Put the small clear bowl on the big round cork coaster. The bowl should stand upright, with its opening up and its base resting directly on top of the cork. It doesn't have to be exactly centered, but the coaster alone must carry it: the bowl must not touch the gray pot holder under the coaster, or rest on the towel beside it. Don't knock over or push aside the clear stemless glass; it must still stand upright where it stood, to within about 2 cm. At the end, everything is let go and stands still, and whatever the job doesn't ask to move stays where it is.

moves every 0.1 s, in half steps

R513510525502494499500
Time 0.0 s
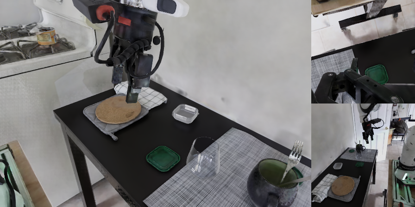C533 R483562348480598491454499589083e395457302

R529518551502488496500
R529518551502488496500
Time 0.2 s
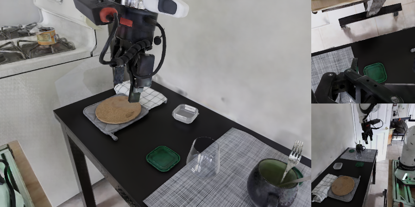C533 R484563350481598491453499588083e396457302

R537524564503488498493
R545524573503488498493
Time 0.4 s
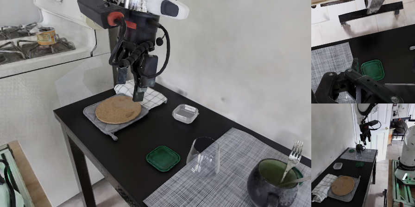C533 R485565353483598491450499587082e399456304

R551526584505486497494
R554530591506484499494
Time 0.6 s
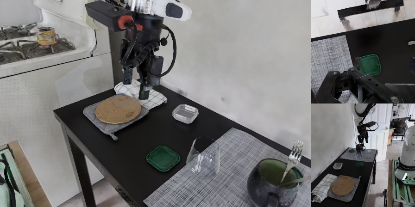C533 R489567360485598491446499584076e404455308

R555532593506484499494
R556534592504486500494
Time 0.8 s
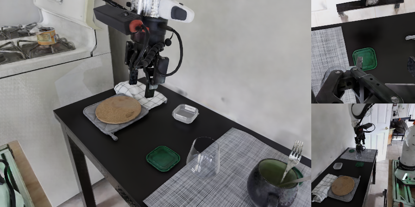C533 R492570366486599492443499582070e409455311

R556534592504486500494
R557534594504486500494
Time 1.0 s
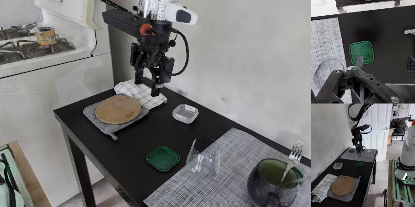C533 R495572372487599492440499580067e414455316

R557534594506484499495
R557536594505484497494
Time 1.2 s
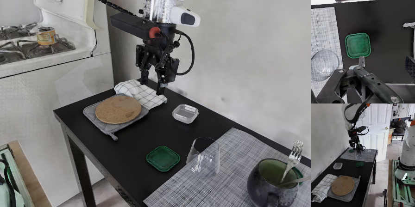C533 R499575378489599492437499578064e419455320

R556538592505484497494
R555538593506486499495
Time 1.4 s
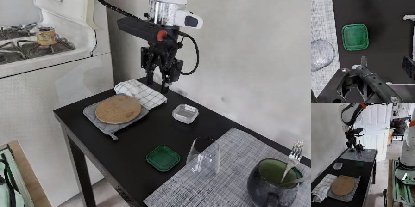C533 R501577383490599493435499576058e422456323

R555540593506486499495
R555540593506486499495
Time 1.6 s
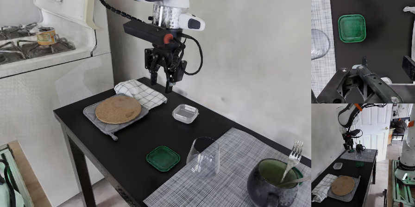C533 R504579388491599493433499574057e427457327

R555542593506484499495
R555544593506484499494
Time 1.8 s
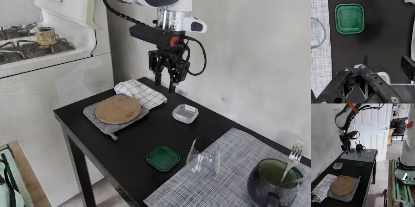C533 R508583396493600494429499571053e432460333

R555546593505484497494
R555548593505486497495
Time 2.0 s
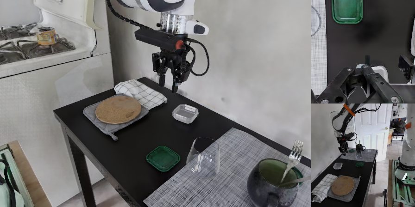C533 R511586400493600495427499568047e435461336

R554550591505486497494
R554554589505484497494
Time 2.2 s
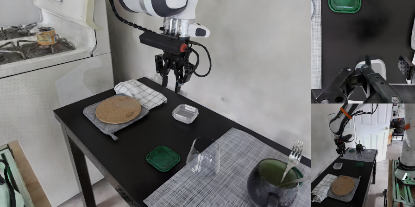C533 R514589406494600495425499566047e439464340

R555554586505484497494
R554560580505484497500
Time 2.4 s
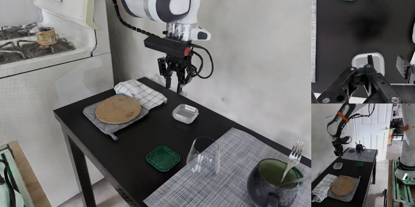C533 R517594413495600497422499563040e444468345

R549560573504486495500
R543556563504486495500
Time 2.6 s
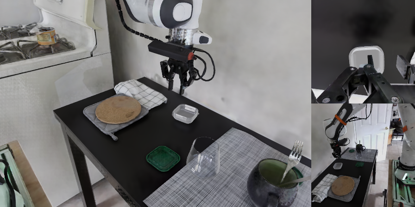C533 R520598418496600498420498560040e447472349

R537548552502488496500
R532534541502490496500
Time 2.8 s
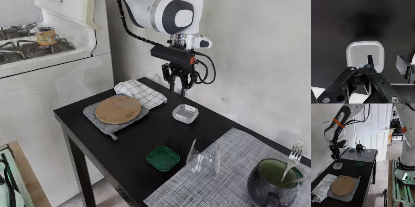C533 R521602421496600498419498559040e450475351

R528528530502490496500
R524524523502490496500
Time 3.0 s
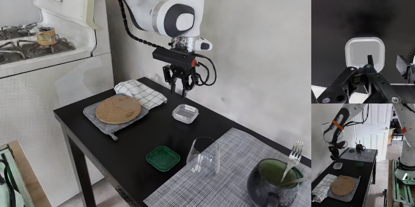C533 R523605423497600499418498557040e451477353

R519522516501490494500
R517520516501490494500
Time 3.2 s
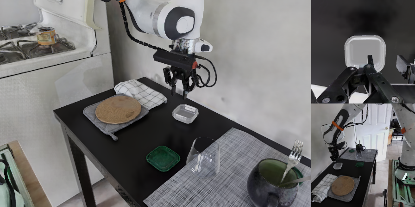C533 R523606424497600499417498556040e452478353

R516518514501492494500
R515518512502492496500
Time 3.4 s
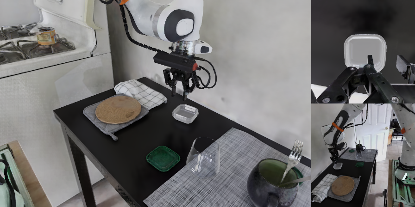C533 R523608424498600500416498555040e453478354

R515518512501492497500
R513514511501492497500
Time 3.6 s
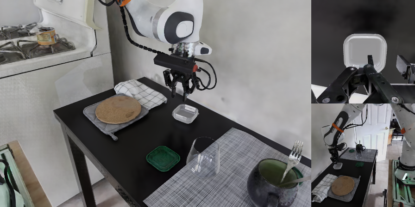C533 R523609424498600500416498554040e453479354

R515508509501494497500
R514504508501494497500
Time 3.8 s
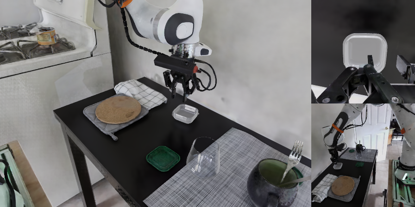C533 R524610425498600500415498553040e454480355

R513500506
R513500506
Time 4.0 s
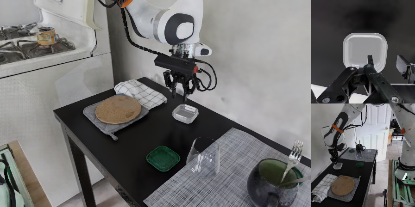C533 R524610425498600500415498553040e454480355

R513500506
R510500505
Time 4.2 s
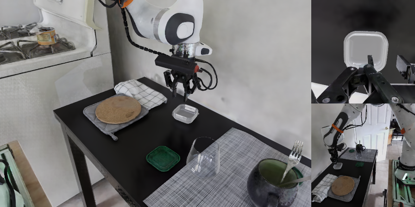C533 R525610425499600500415499552040e454480355

R507502503
R504502500
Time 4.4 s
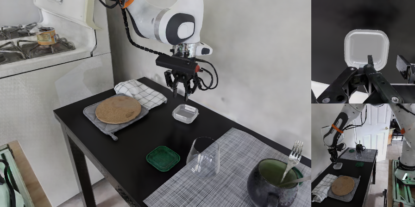C533 R525610426499600500414499552040e454480355

hold
hold
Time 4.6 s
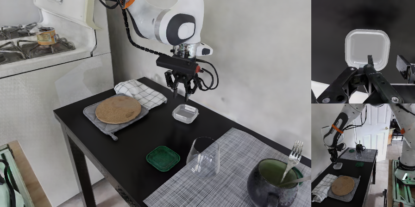C533 R525610426499600500414499551040e454480355

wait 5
R483516510499502498500
R469534522499504498500
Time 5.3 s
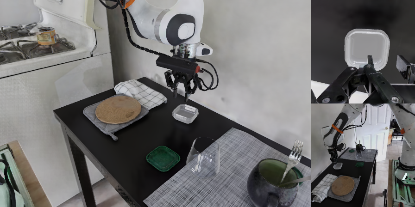C533 R525610426499600500414499551040e455481355

R467562523
R468584517
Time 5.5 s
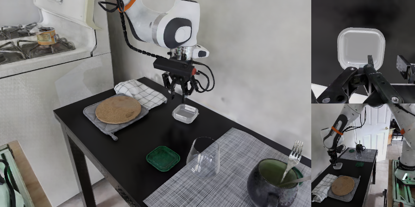C533 R523614429499600500414499551040e455482357

R479582508
R488568500
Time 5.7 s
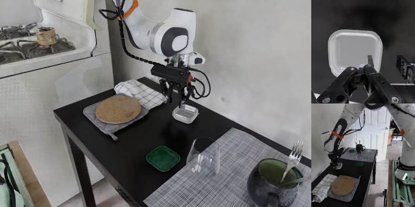C533 R521621429499600500414499551040e456485359

R496544498
R499524498
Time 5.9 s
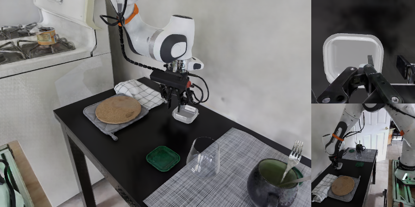C533 R520625429499600500414499551040e457487360

R502510499
R503504501
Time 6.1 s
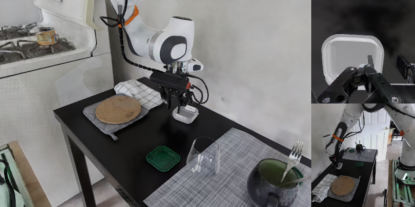C533 R520625429499600500414499551040e457488360

hold
hold
hold
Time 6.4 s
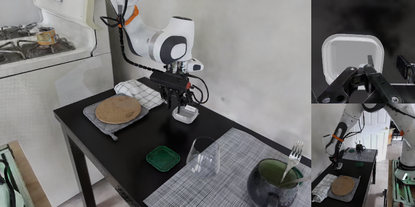C533 R520625429499600500414499551040e457488360

hold
R502502499499504498460
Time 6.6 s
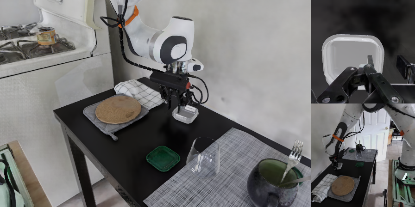C533 R520625429499600500415499552039e457488361

R502502499499504498460
R502500499500502500462
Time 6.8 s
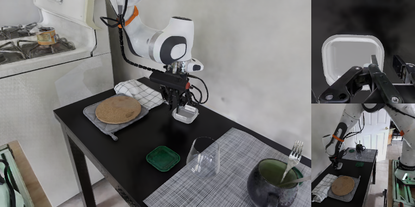C533 R520626429500600500415500553024e457488361

R502500499500500500471
R500500500500500500480
